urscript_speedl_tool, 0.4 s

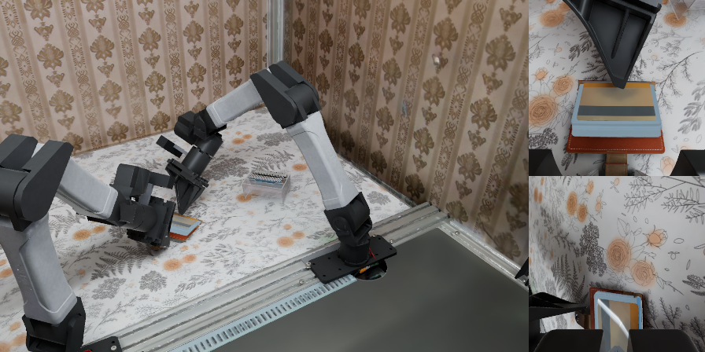R -195 727 958, -55 67 -49, 30 71 64, 0. L -238 749 864, 27 69 67, 93 0 -37, 37. Camera 762, 0 55 84, 100 0 0

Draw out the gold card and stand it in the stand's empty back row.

speedl(in_tool([-0.001, -0.001, 0.002, 0.01, -0.01, 0.01]), a=5) # right
rq_move(255) # right
speedl(in_tool([0.021, 0.000, -0.019, -0.01, -0.02, -0.01]), a=5) # left
rq_move(128) # left
